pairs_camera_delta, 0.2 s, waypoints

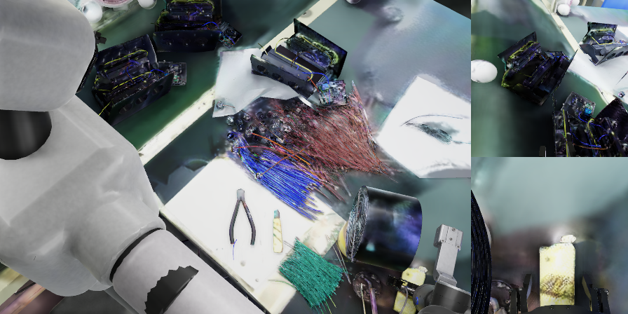R 386 291 933, 15 20 97, 90 38 -22, 69. L -368 -321 1135, 72 5 70, 53 61 -59, 30. Camera 973, 0 -49 -87

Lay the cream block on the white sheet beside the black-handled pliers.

R: position x=+0 y=+2 z=+3 rotation rx=+0.5 ry=+0.3 rz=-0.2 grip=-40 | L: position x=+1 y=+0 z=+0 rotation rx=+0.1 ry=+0.0 rz=+0.3 grip=+1
